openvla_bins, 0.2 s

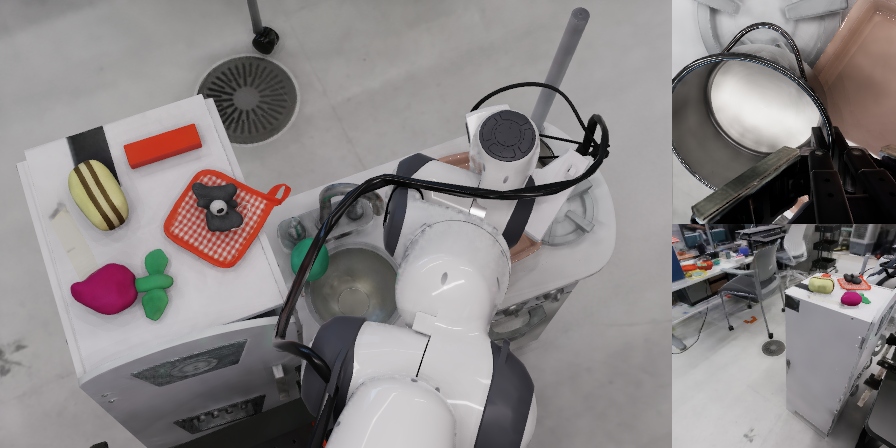R 251 -46 1487, 13 18 97, -53 84 -8, 7. Camera 1054, 0 -38 -93

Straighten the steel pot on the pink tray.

128 128 127 128 128 128 1
